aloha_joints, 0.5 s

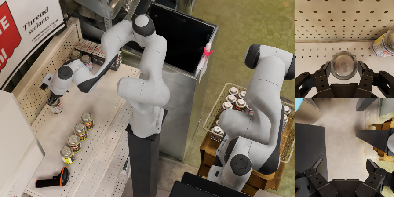R joints 0 -40 -1 -153 -1 112 45, -331 -242 309, 1 1 -100, 100 -1 1, 85. L joints 7 -77 -94 -147 -109 112 25, -81 743 107, 0 41 -91, 100 0 0, 54. Camera -913 -152 1762, 52 21 -83, 38 -92 0
[0.115, -1.351, -1.638, -2.566, -1.909, 1.961, 0.435, 0.63, -0.003, -0.694, -0.012, -2.665, -0.019, 1.957, 0.787, 1.00]

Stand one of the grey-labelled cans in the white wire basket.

[0.128, -1.356, -1.657, -2.553, -1.924, 1.967, 0.438, 0.63, -0.003, -0.694, -0.012, -2.665, -0.019, 1.957, 0.787, 1.00]
